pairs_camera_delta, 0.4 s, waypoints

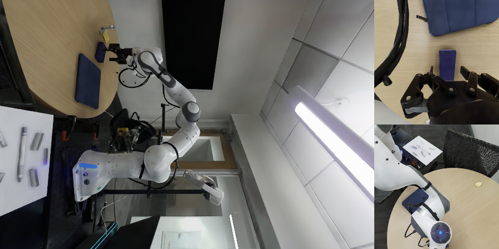R -503 -439 941, -100 2 -4, 3 -34 -94, 78. Camera 499, 100 1 3

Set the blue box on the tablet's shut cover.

position x=-26 y=-9 z=-1 rotation rx=+1.4 ry=+0.6 rz=+1.6 grip=+1
